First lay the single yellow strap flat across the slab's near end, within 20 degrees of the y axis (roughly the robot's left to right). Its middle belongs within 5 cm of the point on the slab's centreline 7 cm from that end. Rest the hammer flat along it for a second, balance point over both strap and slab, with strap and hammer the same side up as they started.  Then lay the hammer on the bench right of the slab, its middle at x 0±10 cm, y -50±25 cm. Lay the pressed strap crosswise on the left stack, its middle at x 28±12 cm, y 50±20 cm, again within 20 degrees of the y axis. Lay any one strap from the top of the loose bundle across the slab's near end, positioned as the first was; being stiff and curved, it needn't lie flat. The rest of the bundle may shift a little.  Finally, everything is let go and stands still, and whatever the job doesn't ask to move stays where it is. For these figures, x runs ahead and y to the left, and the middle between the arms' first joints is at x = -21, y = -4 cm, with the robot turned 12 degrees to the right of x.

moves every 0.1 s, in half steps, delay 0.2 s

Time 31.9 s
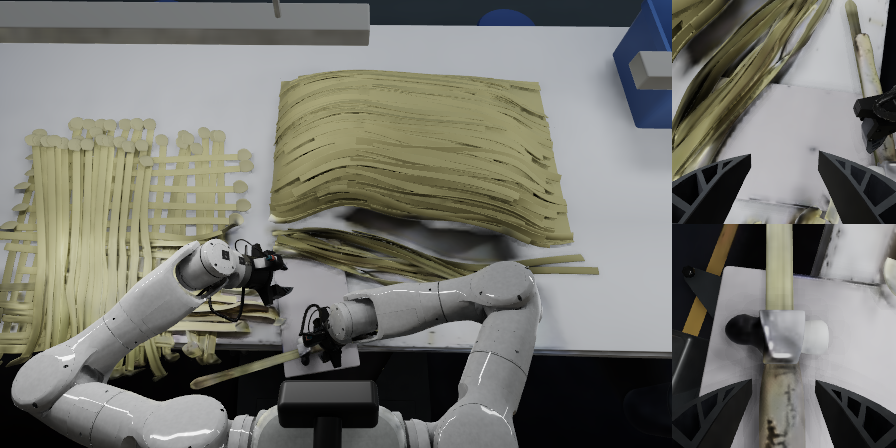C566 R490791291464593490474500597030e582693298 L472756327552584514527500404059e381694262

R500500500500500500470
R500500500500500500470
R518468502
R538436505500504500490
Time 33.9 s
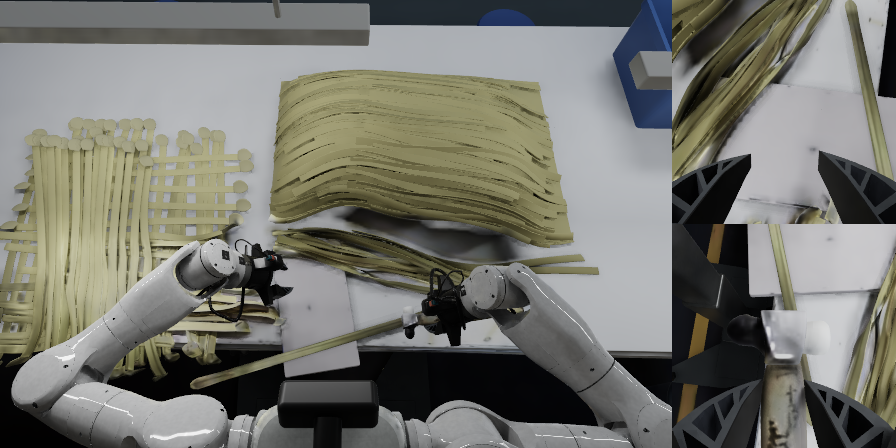C566 R554746299463593497492500600030e621680237 L472756327552584514527500404059e381694262

hold
R506504505e500500500
R521520519500502503490e501498504
R544546535e500494507
R569572542498506501490e500494514
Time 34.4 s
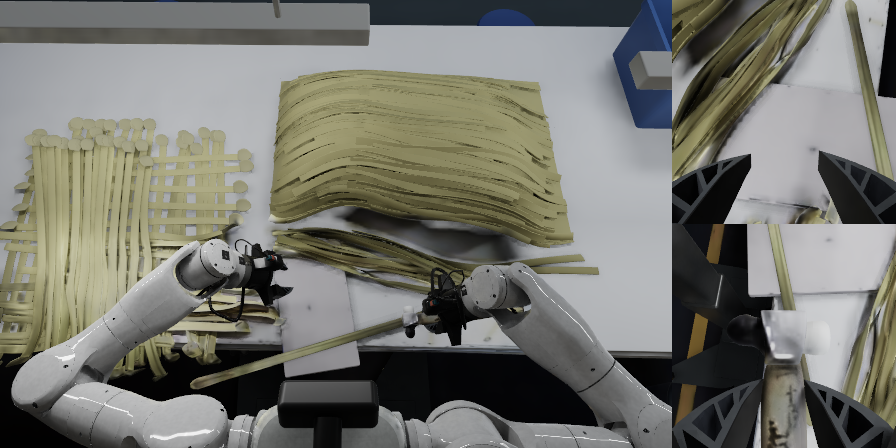C566 R555747301462592497492499600030e621680237 L472756327552584514527500404059e381694262

R589594542497508500490e500494517
R608610534497510500490e499496520
R620620520497508500490e499500523
R627620503496508498490e497504524
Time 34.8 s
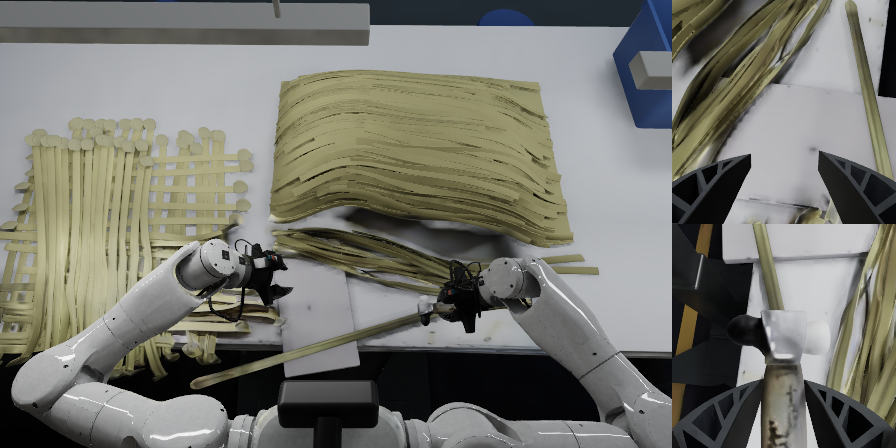C566 R571764310460592499495499600030e621679240 L472756327552584514527500404060e381694262

R626614487497506495490e497508524
R616598477499504496490e497512520
R598580469e499512516
R578558472498502497490e496510512
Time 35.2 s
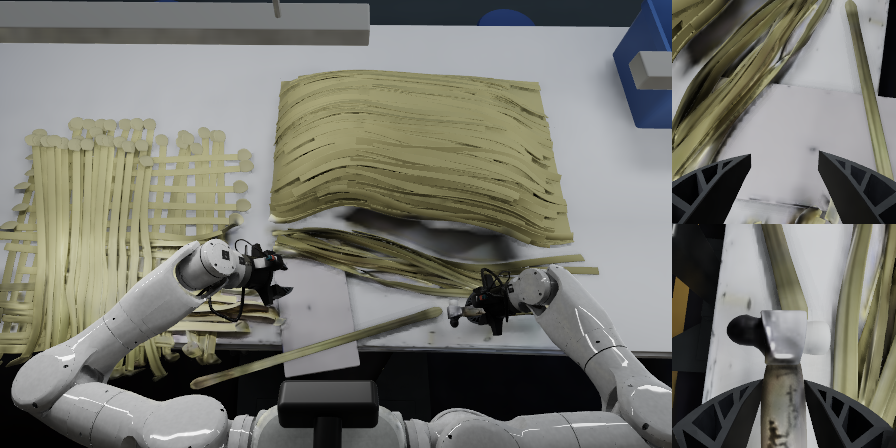C566 R595787309461592500498499600030e621680244 L472756327552584514527500404060e381694262

R549534482e499508508
R518512494e500504503
hold
hold
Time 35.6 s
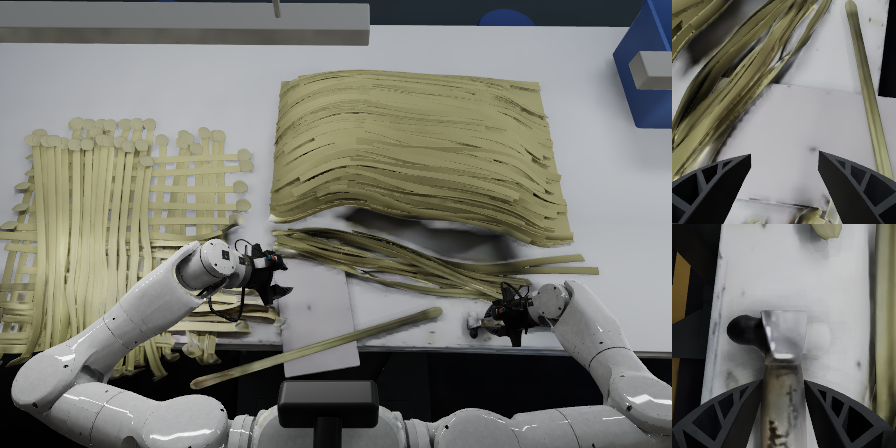C566 R606795304462593500500500600030e620682246 L472756327552584514527500404060e381694262

hold
hold
R500500500499500498520
R500500500500500500520
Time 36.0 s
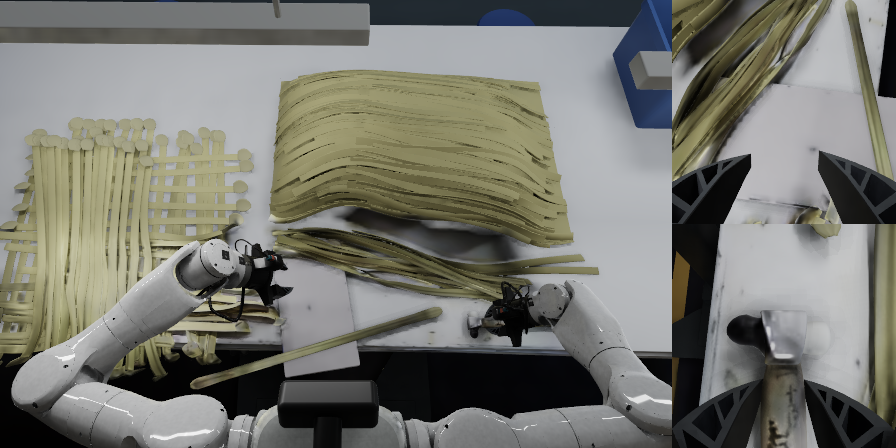C566 R606794305462593500499500600030e620682246 L472756327552584514527500404060e381694262

R499500498500500500517
hold
hold
hold
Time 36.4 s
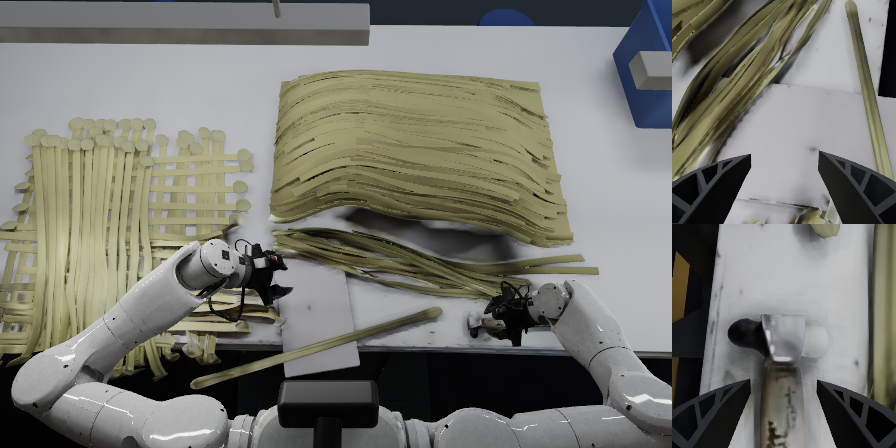C566 R606794305462593500499500600049e620682246 L472756327552584514527500404060e381694262

hold
R497466507499504496500
R493432515500510493500
R477410543503512493500
R467412558503512493500
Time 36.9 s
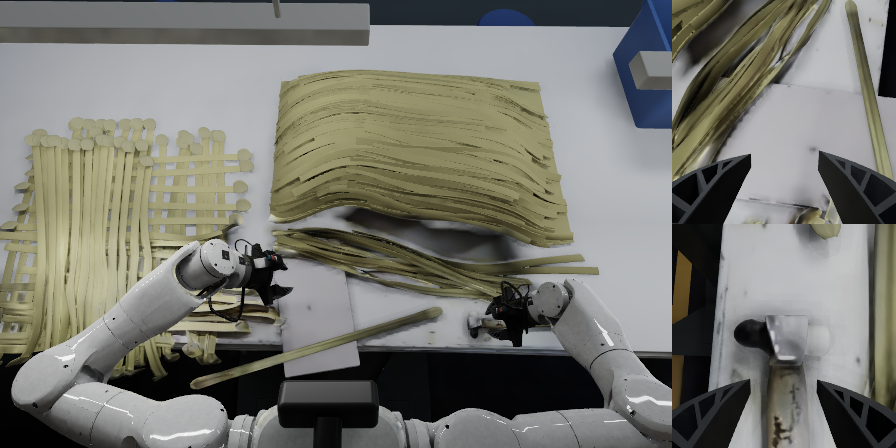C566 R605788305466594500503501600049e621681244 L472756327552584514527500404060e381694262

R459412571503512493500
R458414572501512492500
R460424568501510492500
R465434557501508494500
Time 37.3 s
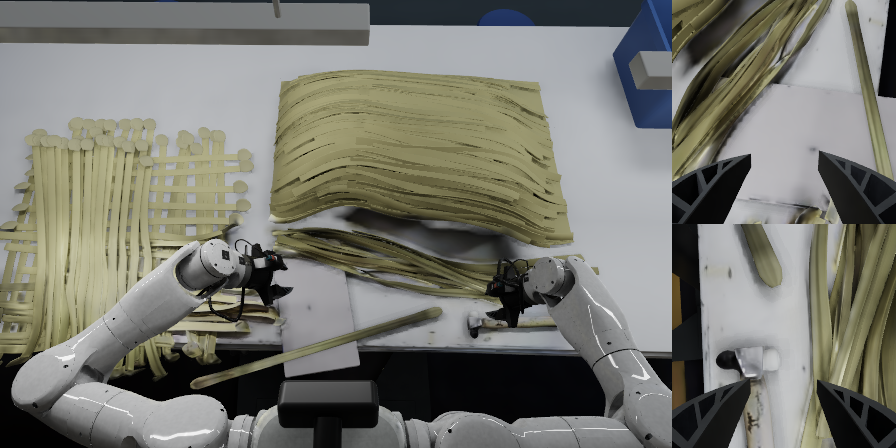C566 R599772317472596503514501599049e621679243 L472756327552584514527500404060e381694262

R479464532
R490486514
hold
hold
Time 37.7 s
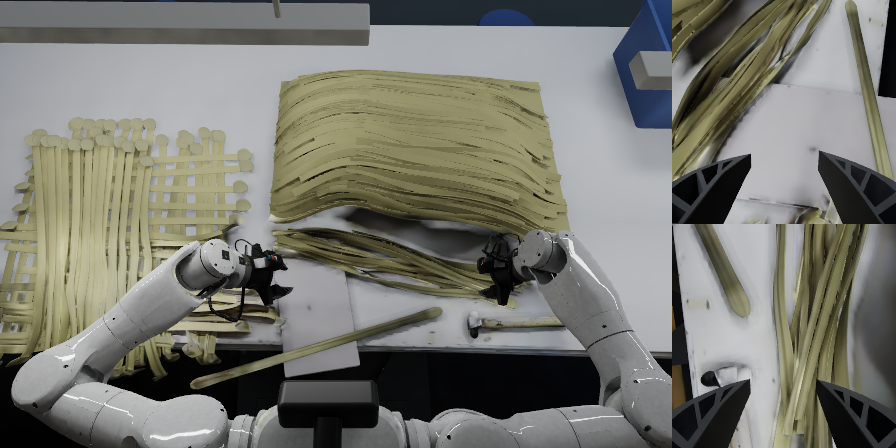C566 R595764324475597504517500599049e620678247 L472756327552584514527500404060e381695262

L504514492e502506499
L517552473498500504500e506522498
L536598440497500507500e513544494
L555626402495504506500e520564486
L566630372493504505500e523574474
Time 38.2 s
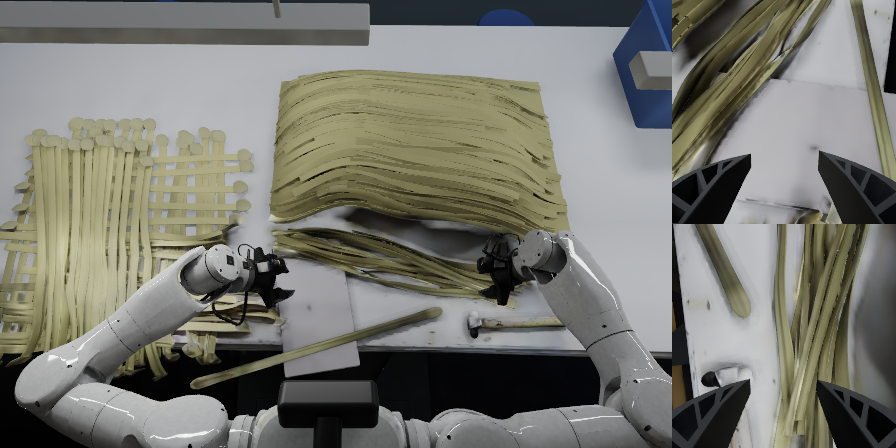C566 R595764324475597504517500598049e620678247 L474765324549585516528502404060e383699261

L572612360494502502500e526574464
L571584361494502499500e524568458
L560556384495502496500e520554459
L540530422495500496500e514534471
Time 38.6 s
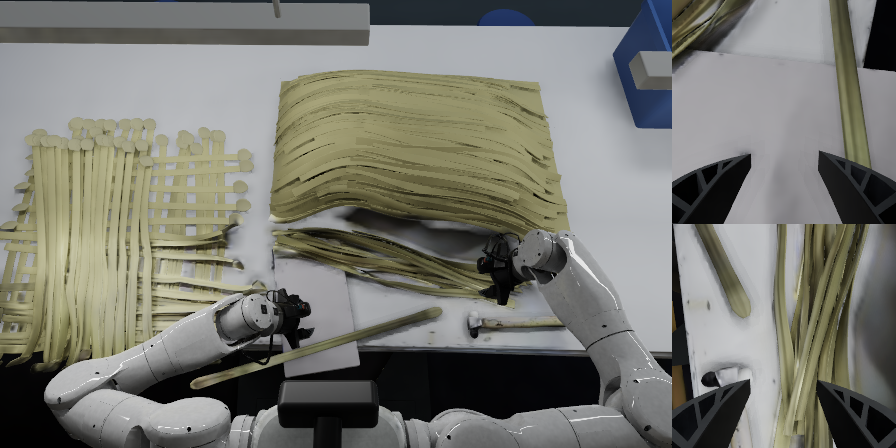C566 R595764324475597504517500598049e620678247 L487787301547587516527503404060e386711256

L519512462e507514485
L506502488
L502500496
hold
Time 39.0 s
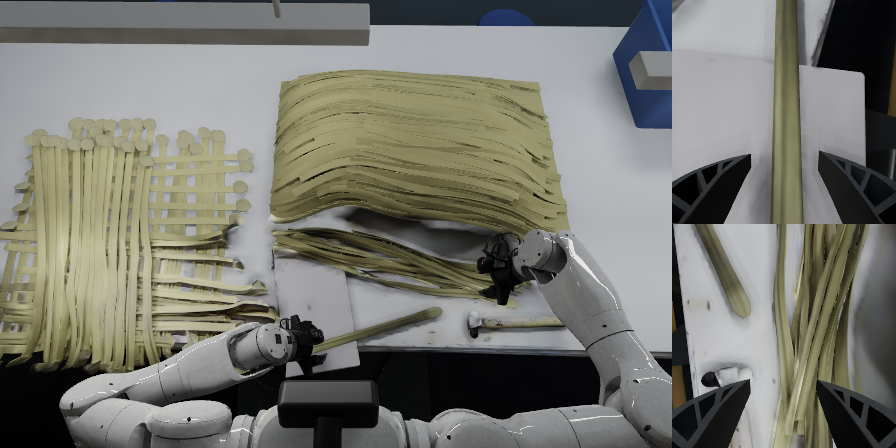C566 R595763324475597504517500598049e620678247 L491790292548587514527500404060e389716252

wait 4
L500502500500502500490
L500506500500502500490
L500508500500500500494
L500508500
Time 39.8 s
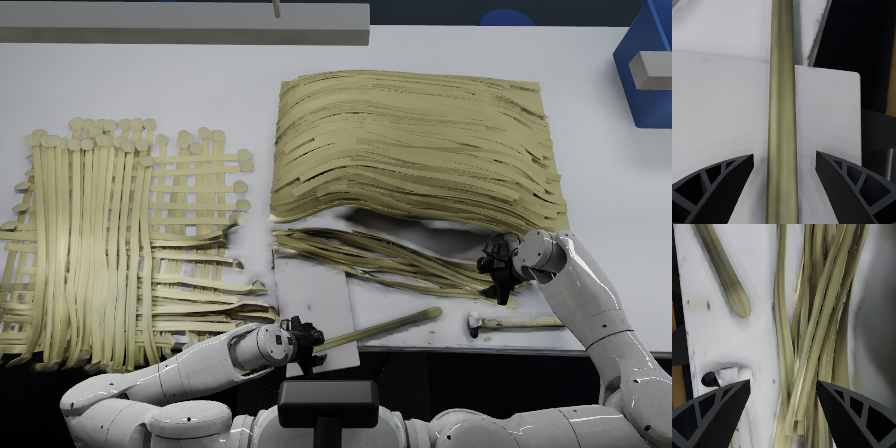C566 R595763324475597504517500598049e620678247 L492791291548587513527500404050e389716252

L500508500
L498510501
L497508500e498492511
L499506498e496490512
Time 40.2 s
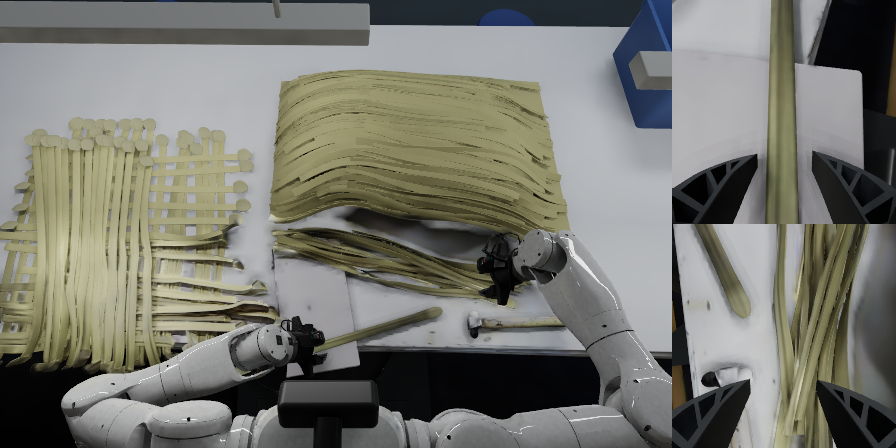C566 R595763324475597504517500598049e620678247 L492792291548587513527500404050e389716252

L496504505
L496504505
L497506502
L498506501
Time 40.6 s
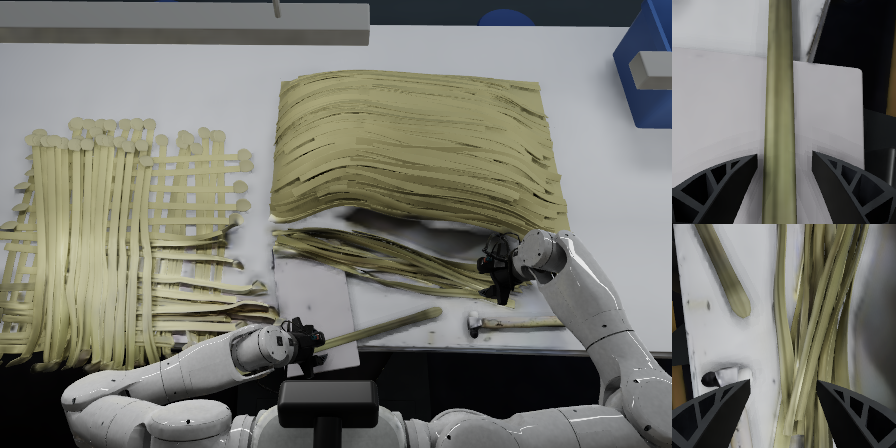C566 R595763324475597504517500598049e620678247 L492793291548586513527500404050e389716254

L498506501
L500506503
L500506503e498492511
L498506501e496492512
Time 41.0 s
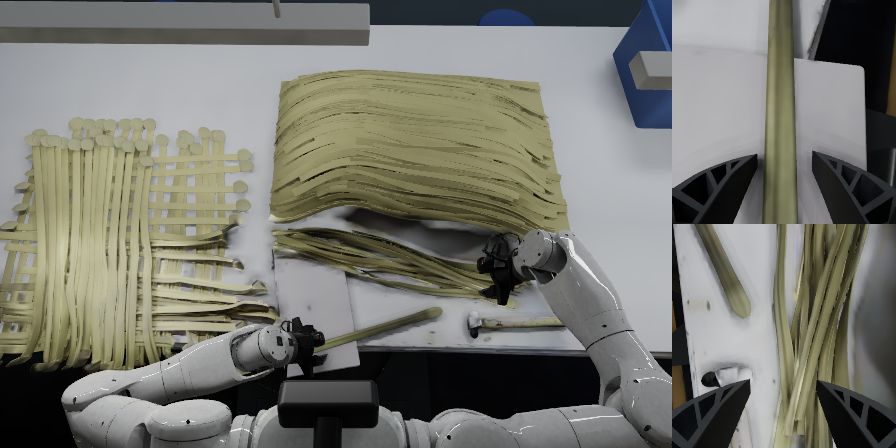C566 R595763324475597504517500598049e620678247 L492794291548587513527500404050e389716254

L495506503
L495506503
L494508502
L494510502
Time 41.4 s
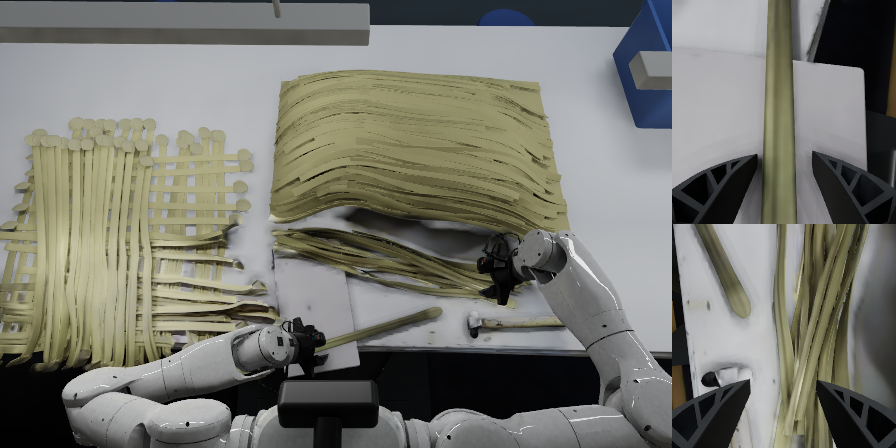C566 R595763324475597504517500598049e620678247 L493794291549586513526500404050e389715255

L493512500
L493512500
L500500500500500500500
hold
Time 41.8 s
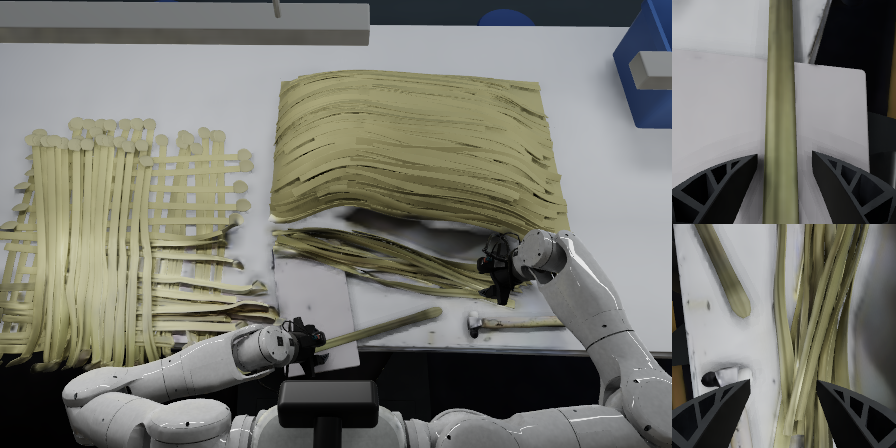C566 R595763324475597504517500598049e620678247 L493794291550586514526500404050e389715255

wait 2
L500502500500500500460
L500502500500500500460
L499502498500500500463
L497502500500500500472
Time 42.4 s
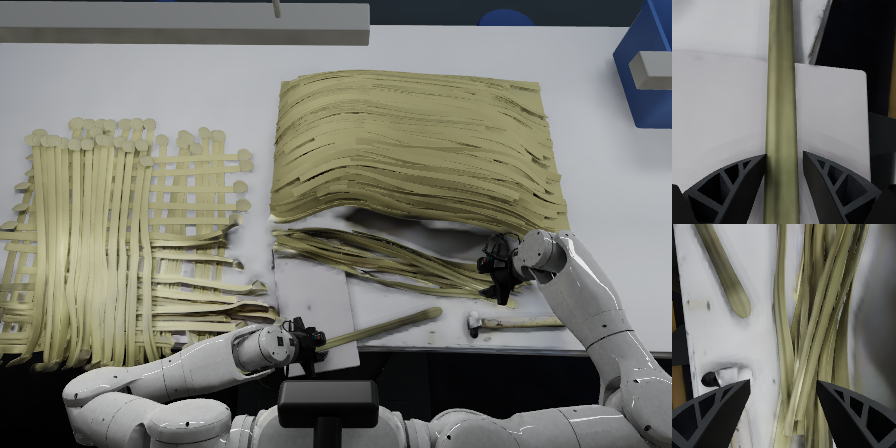C566 R595763324475597504517500598049e620678247 L493794291550586514527500404028e389715255

L500502500500500500472
L498502501500500500472
L493468505500498503490
L486434508
